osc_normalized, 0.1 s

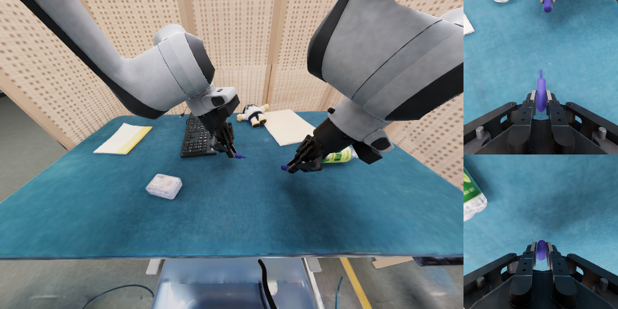R 414 -152 69, 8 42 -90, -97 23 2, 15. L 472 37 66, -10 -40 -91, -97 24 1, 13. Camera 124 -1 371, 73 8 -67, 8 -100 -2

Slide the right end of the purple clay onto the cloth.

[-0.037, 0.001, -0.056, 0.004, 0.003, -0.005, 1.00, -0.038, 0.138, -0.018, 0.000, 0.000, 0.000, 0.99]
